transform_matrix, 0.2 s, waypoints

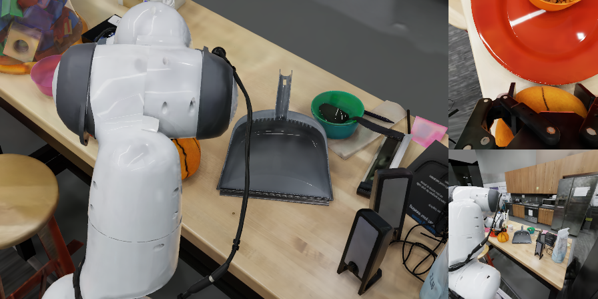R 488 361 38, 10 26 -96, 94 -35 0, 88. Camera -300 -348 1045, 59 39 -71, 55 -83 0
matrix: 0.340 0.935 0.097 0.488 0.900 -0.353 0.256 0.361 0.274 0.000 -0.962 0.038; gripper: 0.088

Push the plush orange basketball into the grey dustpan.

matrix: 0.275 0.959 0.073 0.453 0.928 -0.285 0.240 0.328 0.251 0.002 -0.968 0.042
